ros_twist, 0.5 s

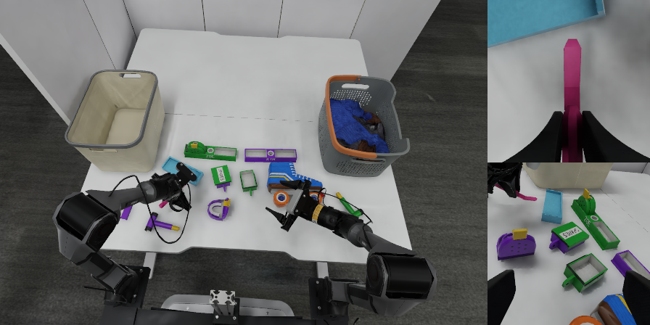R 259 -133 166, 49 78 -39, 87 -43 23, 90. L 292 217 59, 31 15 -94, -56 -77 -30, 14. Camera -98 -29 973, 51 1 -86, 5 -100 2

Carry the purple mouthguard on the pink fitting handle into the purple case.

right_twist: {linear: {x: 0.000, y: 0.000, z: 0.000}, angular: {x: 0.00, y: 0.00, z: 0.00}}
right_gripper: {position: 0.090}
left_twist: {linear: {x: 0.033, y: 0.059, z: -0.042}, angular: {x: -0.56, y: -0.30, z: 1.28}}
left_gripper: {position: 0.000}
